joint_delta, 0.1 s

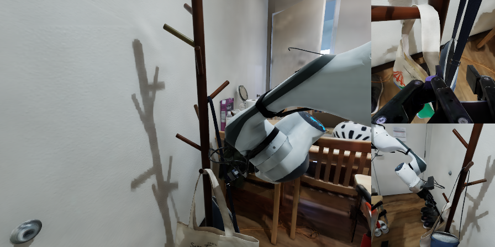R joints -89 -55 119 -137 145 169 105, 511 45 143, 63 -22 -74, -29 -96 4, 37. Camera 297 562 502, 62 -75 -24, -78 -62 -10

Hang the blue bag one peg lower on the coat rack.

R493467503524516531524500
